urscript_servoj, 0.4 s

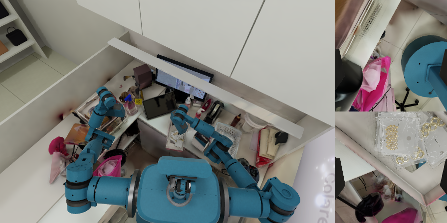R joints 157 -113 27 58 48 -101 -55, 485 6 130, 8 7 -99, -82 -56 -11, 72. L joints -132 -79 114 -114 -42 141 -46, 470 405 230, 4 -3 -100, -2 -100 3, 72. Camera -110 48 1288, 53 2 -85, 8 -100 2
servoj([2.7413, -1.9802, 0.4753, 1.0052, 0.8420, -1.7604, -0.9666]) # right
rq_move(0) # right
servoj([-2.2999, -1.3774, 1.9815, -1.9942, -0.7308, 2.4630, -0.8018]) # left
rq_move(0) # left

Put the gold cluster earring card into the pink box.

halt
